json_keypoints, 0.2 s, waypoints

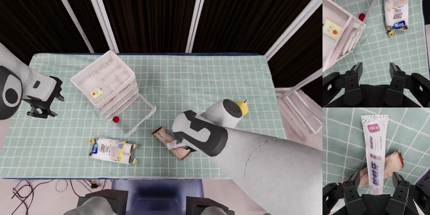R 334 -106 86, -14 31 -94, -92 -40 0, 60. L 380 383 286, 0 0 -100, -98 17 0, 50. Camera 178 -7 869, 36 2 -93, 8 -100 1
{"right": {"points": [350.5, -142.8, 198.6, 370.9, -89.8, 85.6, 297.4, -121.8, 85.7]}, "left": {"points": [380.0, 383.0, 405.5, 345.9, 388.9, 285.4, 414.7, 376.8, 285.6]}}

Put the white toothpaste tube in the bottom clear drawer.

{"right": {"points": [350.0, -144.1, 197.1, 369.6, -91.0, 84.0, 296.6, -123.7, 84.3]}, "left": {"points": [381.1, 382.8, 405.5, 346.5, 389.3, 285.5, 415.2, 376.9, 285.4]}}
